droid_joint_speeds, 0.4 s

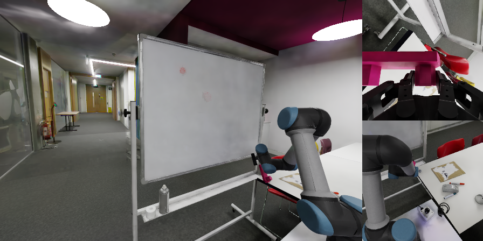R joints -211 -61 119 -187 -118 -86, 547 -306 146, 23 -68 -69, 63 -44 64, 34. Camera -96 881 654, 86 -49 -13, -49 -87 3

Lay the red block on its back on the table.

[-0.01, 0.00, 0.00, 0.01, -0.03, -0.05, 1.00]
